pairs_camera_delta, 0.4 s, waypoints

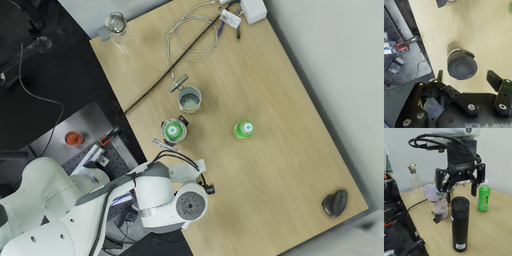R 3 216 1108, 1 8 100, 98 -22 0, 85. Camera 1361, 0 -8 -100

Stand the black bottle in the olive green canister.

position x=-2 y=+1 z=+45 rotation rx=-0.3 ry=-0.5 rz=-0.2 grip=+1
